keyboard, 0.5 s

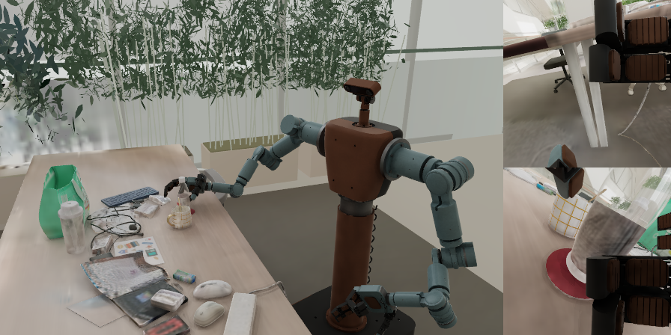R -321 847 1906, -8 49 -87, 97 -16 -18, 113, tips -76 -53 120, -111 -181 110, -86 -193 106, -14 -82 62, 5 -92 53. L 367 1031 1227, -47 47 -75, -82 9 57, 147, tips -81 47 121, -118 210 87, -92 222 82, -12 82 61, 8 92 53. Base. Camera 927, 0 34 94, 100 0 0

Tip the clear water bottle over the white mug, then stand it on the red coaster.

R> d34 r52 w88 z3 B 0 0 0.1
